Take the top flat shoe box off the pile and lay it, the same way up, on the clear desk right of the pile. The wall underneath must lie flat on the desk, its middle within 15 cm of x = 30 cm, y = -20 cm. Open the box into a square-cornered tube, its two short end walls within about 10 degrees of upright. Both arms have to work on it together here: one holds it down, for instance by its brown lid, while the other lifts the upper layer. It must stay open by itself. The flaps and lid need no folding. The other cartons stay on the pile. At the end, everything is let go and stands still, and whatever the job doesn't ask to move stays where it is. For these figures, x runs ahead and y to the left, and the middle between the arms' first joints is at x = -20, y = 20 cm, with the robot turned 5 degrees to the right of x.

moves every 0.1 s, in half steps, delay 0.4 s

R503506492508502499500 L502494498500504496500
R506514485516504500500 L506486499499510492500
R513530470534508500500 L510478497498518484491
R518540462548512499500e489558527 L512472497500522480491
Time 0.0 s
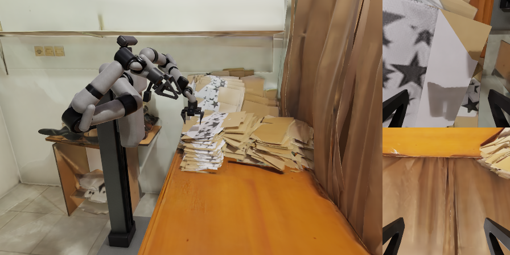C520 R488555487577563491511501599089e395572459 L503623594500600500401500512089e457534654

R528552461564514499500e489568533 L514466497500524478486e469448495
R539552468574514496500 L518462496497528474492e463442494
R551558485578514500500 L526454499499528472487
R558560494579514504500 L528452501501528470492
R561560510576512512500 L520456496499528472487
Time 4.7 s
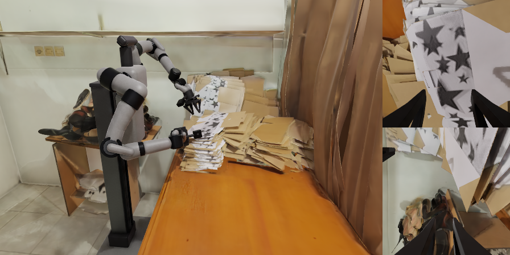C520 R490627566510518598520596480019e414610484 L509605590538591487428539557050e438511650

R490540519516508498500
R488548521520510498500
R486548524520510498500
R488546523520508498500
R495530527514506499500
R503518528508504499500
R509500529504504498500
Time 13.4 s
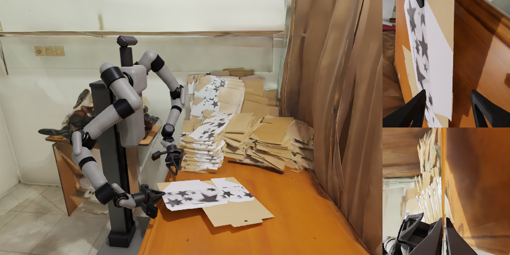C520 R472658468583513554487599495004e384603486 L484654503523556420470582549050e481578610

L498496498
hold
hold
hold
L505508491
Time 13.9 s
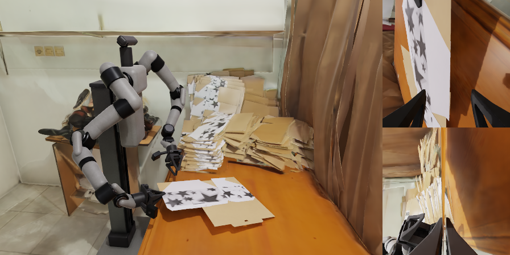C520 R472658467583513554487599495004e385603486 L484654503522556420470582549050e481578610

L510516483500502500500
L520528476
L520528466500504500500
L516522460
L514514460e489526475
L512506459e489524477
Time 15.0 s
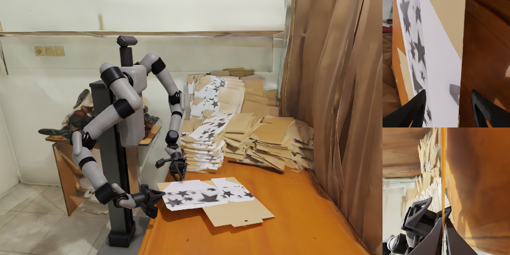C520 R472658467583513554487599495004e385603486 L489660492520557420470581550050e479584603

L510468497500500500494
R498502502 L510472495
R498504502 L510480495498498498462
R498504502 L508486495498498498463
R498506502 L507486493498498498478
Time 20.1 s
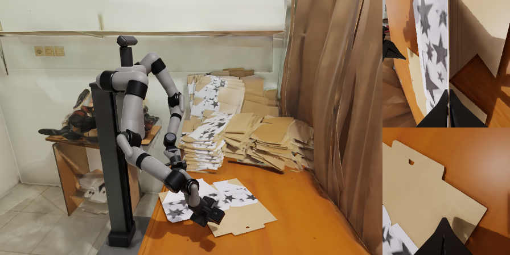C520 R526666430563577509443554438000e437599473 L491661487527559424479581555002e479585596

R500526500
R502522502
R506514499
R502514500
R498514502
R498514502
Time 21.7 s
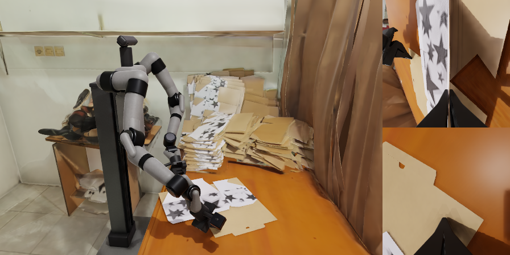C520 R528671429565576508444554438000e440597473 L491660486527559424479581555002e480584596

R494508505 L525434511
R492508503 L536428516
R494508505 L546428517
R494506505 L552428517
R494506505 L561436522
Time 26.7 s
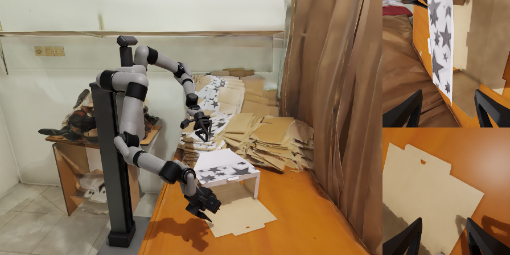C520 R523655430563577509442554439049e434602476 L521613514528558424480581555058e485546626

hold
hold
hold
hold
hold
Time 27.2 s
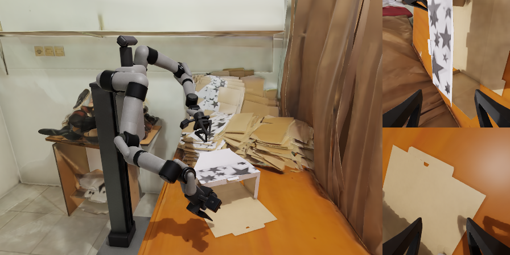C520 R523654430564577509443554439049e435602476 L521613514527558424480581555058e485546626

hold
hold
hold
hold
hold
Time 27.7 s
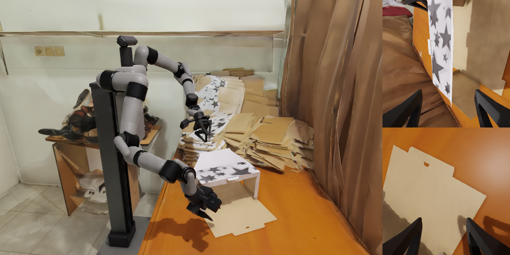C520 R523654430564577509443554439049e435602476 L521613514527558424480581555058e485546626

hold
hold
hold
hold
hold
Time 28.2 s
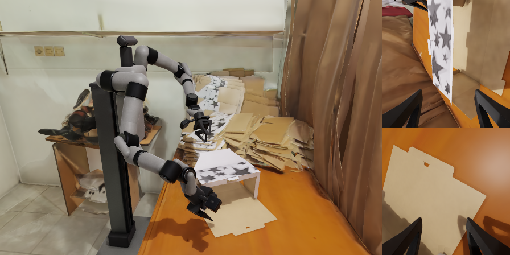C520 R523654430564577509443554438049e435602476 L521613514527558424480581555058e485546626

done
